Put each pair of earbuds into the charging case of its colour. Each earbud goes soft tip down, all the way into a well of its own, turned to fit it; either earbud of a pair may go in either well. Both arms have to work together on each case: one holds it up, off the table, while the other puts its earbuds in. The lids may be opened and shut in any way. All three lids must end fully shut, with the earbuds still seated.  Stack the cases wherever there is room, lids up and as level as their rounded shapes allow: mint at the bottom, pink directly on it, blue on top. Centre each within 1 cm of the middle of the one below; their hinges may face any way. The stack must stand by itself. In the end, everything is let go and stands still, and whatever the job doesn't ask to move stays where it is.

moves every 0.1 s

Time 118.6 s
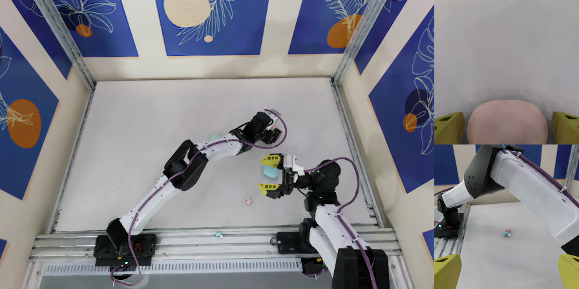C559 R529690340401500516516500599076 L554734417555553565576500435064

L500501499500500500488
L500500499500500500488
L500500499500500500488
L500501499500500500494
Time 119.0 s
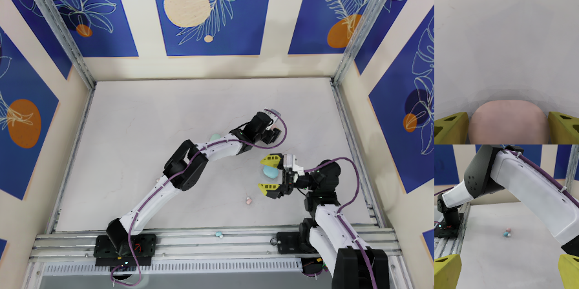C559 R529690340401500516516500599076 L554733417555553565576500435059

L500501499500500500494
L500501499500500500494
L500501499500500500504
hold
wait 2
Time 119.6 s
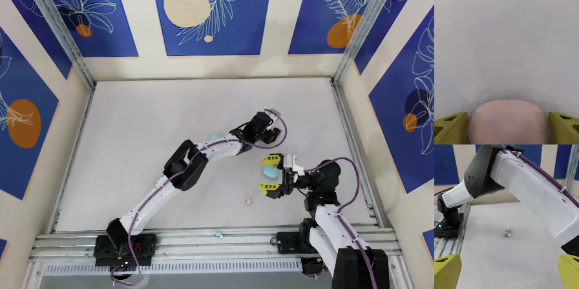C559 R529690340401500516516500599076 L554733417555552565576500435059

hold
hold
hold
hold
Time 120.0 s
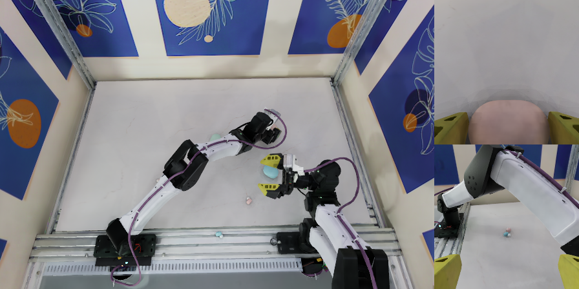C559 R529690340401500516516500599076 L554733417555552565576500435060

R491498509 L494489501498501502500
R482497518502500499500 L488477502498503503500
R476496524503500500500 L475471503496506506500
R475493529505503500500 L464465504494509508500
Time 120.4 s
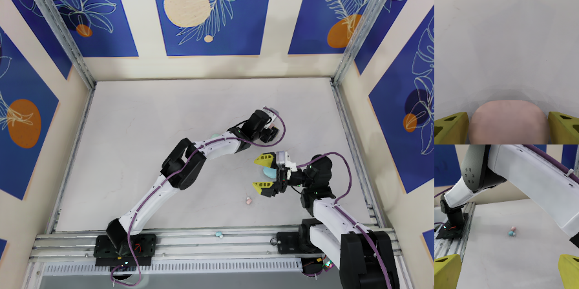C559 R524693342401502512512508599076 L550730418554555564575502434060

R477489528508505500500 L461465504493511508500
R485485521510505501500 L460470497492513508500
R492481516512504502500 L462479485490515508500
R497484512510504502500 L464486475488517509500
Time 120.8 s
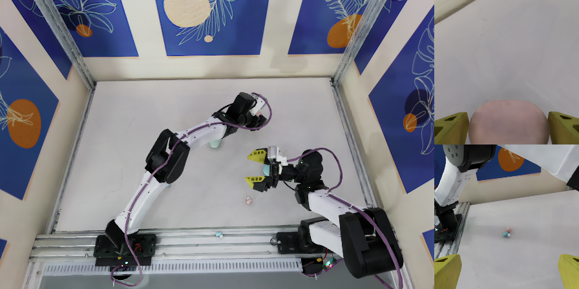C559 R520694347401502514514508599076 L537718421555560558570504429060

R497485508509502501500 L476492476490515507500
R497485507508501501500 L477488472491515505500
R497486506508501501500 L475486468491515504500
R498488504507501501500 L471483463490516504500
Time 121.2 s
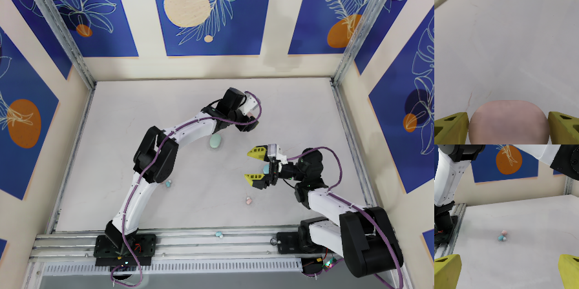C559 R519691348401501515515504599076 L529715415558566548562504421060

R499494502505501501500 L477481472492513502500
R499496501 L479479470493514500500
R500497501 L479482463493514500500
L476486455491516501500
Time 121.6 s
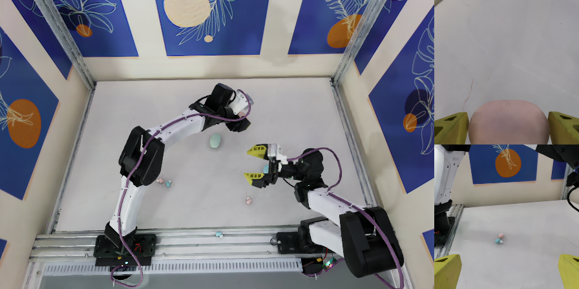C559 R519690349401500516516501599076 L521708408561568541554502416060

L482487462492514500500
L484484462493514499500
L483485458493514499500
L480487451492515499500
